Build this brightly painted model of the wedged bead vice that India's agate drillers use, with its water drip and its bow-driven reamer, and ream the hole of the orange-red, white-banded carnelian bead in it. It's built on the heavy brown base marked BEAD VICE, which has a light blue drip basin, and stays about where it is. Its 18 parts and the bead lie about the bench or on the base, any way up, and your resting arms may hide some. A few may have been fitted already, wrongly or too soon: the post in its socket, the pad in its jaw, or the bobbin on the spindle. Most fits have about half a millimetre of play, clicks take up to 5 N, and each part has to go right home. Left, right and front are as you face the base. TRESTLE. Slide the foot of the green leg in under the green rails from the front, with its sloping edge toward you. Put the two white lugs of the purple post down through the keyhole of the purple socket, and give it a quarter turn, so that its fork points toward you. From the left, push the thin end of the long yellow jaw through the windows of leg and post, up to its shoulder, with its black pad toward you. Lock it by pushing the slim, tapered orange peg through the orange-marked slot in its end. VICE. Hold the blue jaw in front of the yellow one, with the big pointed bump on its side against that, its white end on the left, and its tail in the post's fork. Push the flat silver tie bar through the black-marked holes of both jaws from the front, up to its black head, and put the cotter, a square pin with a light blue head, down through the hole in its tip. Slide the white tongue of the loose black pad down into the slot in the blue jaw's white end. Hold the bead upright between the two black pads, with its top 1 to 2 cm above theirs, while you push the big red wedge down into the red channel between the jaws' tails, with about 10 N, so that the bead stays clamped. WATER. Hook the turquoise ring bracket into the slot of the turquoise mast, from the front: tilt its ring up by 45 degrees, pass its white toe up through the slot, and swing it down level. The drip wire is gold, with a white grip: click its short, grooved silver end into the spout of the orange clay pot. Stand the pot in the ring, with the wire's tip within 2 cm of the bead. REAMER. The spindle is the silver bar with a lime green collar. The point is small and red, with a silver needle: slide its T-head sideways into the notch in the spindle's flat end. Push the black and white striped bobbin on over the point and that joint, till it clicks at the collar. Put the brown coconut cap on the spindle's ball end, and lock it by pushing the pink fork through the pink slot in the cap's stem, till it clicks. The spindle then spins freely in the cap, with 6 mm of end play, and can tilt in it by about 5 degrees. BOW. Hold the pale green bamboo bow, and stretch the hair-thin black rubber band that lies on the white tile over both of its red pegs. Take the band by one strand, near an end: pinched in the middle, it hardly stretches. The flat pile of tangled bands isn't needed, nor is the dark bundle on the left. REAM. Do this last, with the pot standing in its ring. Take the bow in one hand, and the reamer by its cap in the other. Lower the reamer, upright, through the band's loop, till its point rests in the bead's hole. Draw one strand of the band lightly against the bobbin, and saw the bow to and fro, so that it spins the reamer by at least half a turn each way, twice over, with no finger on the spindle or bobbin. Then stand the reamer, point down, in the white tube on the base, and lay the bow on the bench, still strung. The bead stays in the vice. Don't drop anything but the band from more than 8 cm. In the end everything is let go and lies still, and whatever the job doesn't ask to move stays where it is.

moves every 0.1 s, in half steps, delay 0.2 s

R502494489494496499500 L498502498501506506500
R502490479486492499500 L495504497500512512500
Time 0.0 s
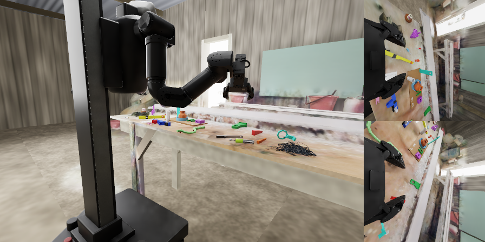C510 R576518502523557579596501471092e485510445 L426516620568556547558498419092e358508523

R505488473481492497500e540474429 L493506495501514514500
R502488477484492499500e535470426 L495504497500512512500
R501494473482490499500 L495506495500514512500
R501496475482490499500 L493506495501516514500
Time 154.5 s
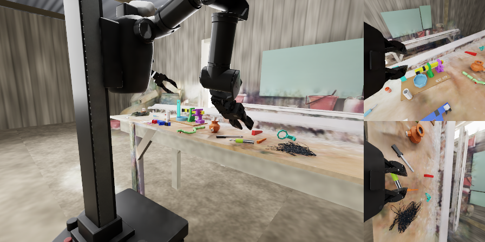C510 R577548462559565549569491428039e528428407 L488505598577557528443582493038e396396592

R517508495501502504500
R514510497503502504500
R516510497501504504500
R512510498
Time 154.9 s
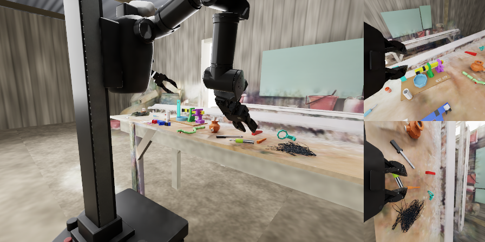C510 R581550460558567547567494426039e528428407 L488505598577557528443582493038e396396592

R514506499502502502500
R512506500503502504500
R510506498
R510504498500502502500
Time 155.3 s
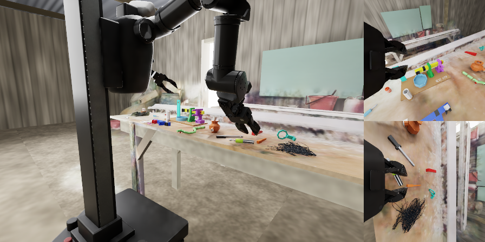C510 R583553459557568546566496425039e529430407 L488505598577557528443582493038e396396592

R508506500
R509504502
R506504501502502502500
R506504499
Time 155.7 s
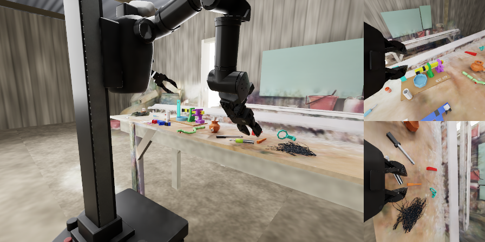C510 R585554458556569545565497424039e529431407 L488505598577557528443582493038e396396592

R506504501500502502500
R506504499
R508502500500500502500
R508504500
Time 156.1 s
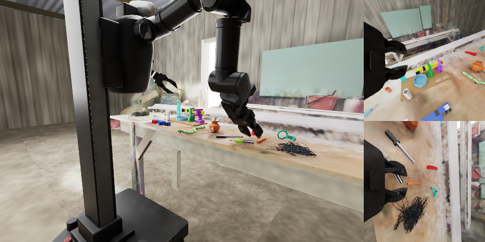C510 R586555457556570545564498423039e529431408 L488505598577557528443582493038e396396592

R508502500502502502500
R506504501
R506504501
R504502501
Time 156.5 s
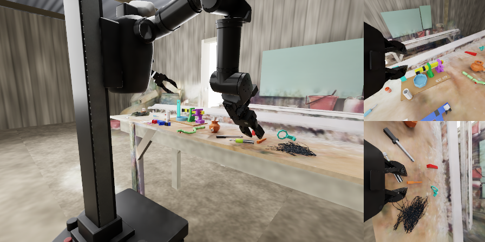C510 R587556457555571544563499423039e530432408 L488505598577557528443582493038e396396592

hold
hold
hold
R505504505500500502494
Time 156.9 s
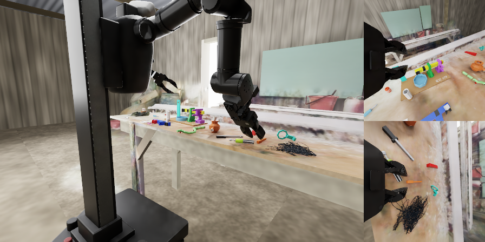C510 R588557457555570545563499423039e530433408 L488505598577557528443582493038e396396592

R507508507500498502494
R512504510
R510504508
R510504508
R508506509
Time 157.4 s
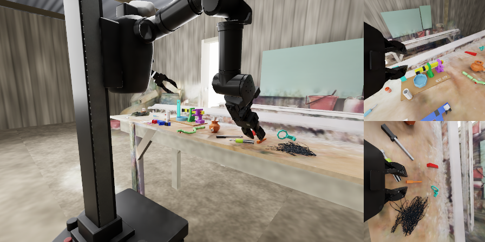C510 R589558458554571545564500423034e530434409 L488505598577557528443582493038e396396592

R507504507
R507504507
R507504507
R507504507
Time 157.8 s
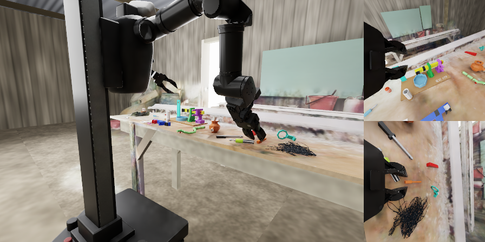C510 R590560459554571545564500423034e531435409 L488505598577557528443582493038e396396592

R507504507
R507504507
R505504507
R505504505
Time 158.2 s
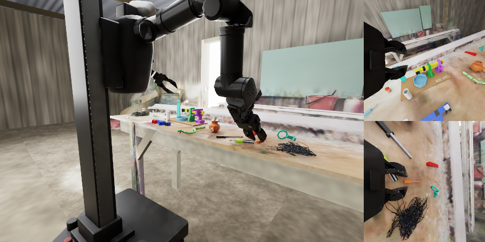C510 R591561460554571545564500423034e531437410 L488505598577557528443582493038e396396592

R507504505
R507504507
R505502507
R503500504
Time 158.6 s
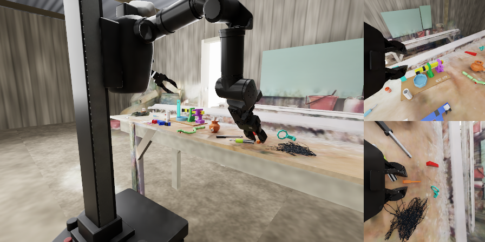C510 R592562460554571545564500423034e532438410 L488505598577557528443582493038e396396592

hold
hold
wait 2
R500498502500498500466
R500498502500498498466
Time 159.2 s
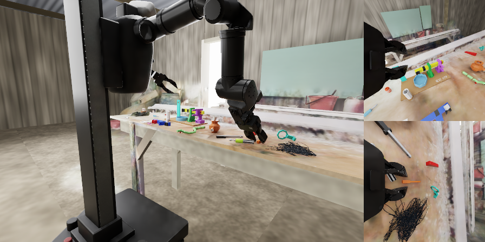C510 R593562461554571545564500423034e532438410 L488505598577557528443582493038e396396592

R502498500500500498475
R502500498500500500490
R498502498500500500490
R498502500500500500490
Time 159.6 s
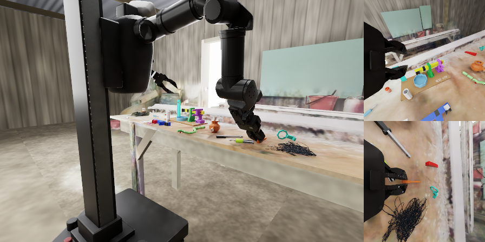C510 R593562461554570545564500423011e532438410 L488505598577557528443582493038e396396592

hold
hold
R500488500
R500476500
R504466501
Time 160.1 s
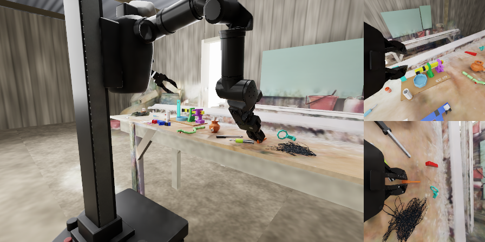C510 R593562461554571545564500423011e532438410 L488505598577557528443582493038e396396592

R503466504
R503468504
R505466503
R505478503
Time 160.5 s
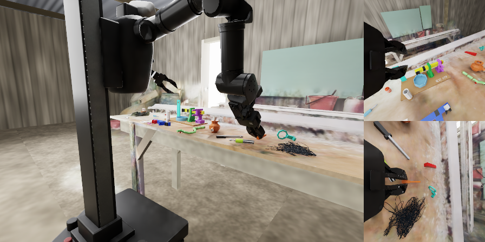C510 R592557461554571545564500423011e530433409 L488505598577557528443582493038e396396592

R505490503
R503496504
R502496502
R502498502
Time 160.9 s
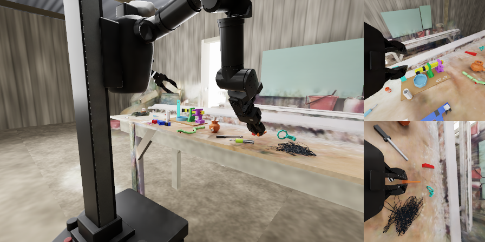C510 R592554461554571545564500423011e529431408 L488505598577557528443582493038e396396592

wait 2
R492500520500496502490e500500500
R462498570503488507490e500500500
R425488632506474511490e502502502
R395468680508462511490e502502502
